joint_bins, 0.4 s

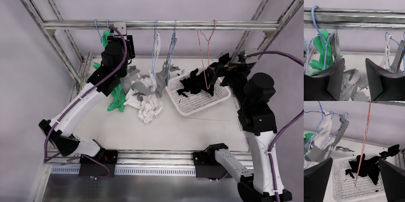R joints 9 47 75 -29 -4 0, 266 -251 458, 97 24 -1, 24 -97 -1, 88. L joints -39 80 90 -10 -40 -1, 391 137 463, 100 3 0, 3 -100 2, 40. Camera -178 4 957, 50 2 -87, 2 -100 -1

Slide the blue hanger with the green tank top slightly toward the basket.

128 128 128 128 128 128 255 152 115 120 124 140 128 116
